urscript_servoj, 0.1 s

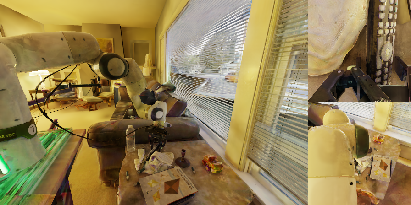R joints 24 78 2 -71 -13 137 -16, 568 265 16, -13 -17 -98, -79 61 0, 56. Camera 346 -469 579, 26 93 -27, 96 -26 2
servoj([0.4217, 1.3554, 0.0388, -1.2424, -0.2224, 2.3956, -0.2841])
rq_move(93)

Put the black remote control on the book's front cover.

servoj([0.4229, 1.3554, 0.0377, -1.2424, -0.2185, 2.3957, -0.2841])
rq_move(105)
